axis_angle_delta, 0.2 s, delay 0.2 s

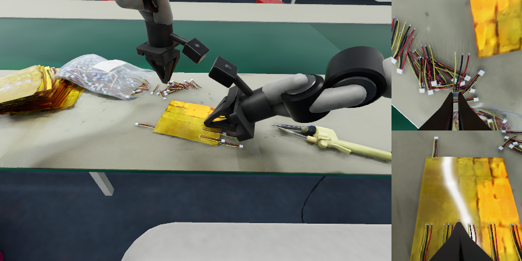R 366 27 14, 21 76 -62, 97 -26 0, 0. L 502 136 40, -1 0 -100, -89 46 1, 5. Base. Camera 62 59 302, 70 0 -72, 1 -100 1

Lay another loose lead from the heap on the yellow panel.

right position: 0.0 0.0 0.0
left position: -4.6 2.3 0.1; rotation: -0.01 -0.03 1.00 7.2; gripper: 0.0
base: 0.0 0.0 0.0
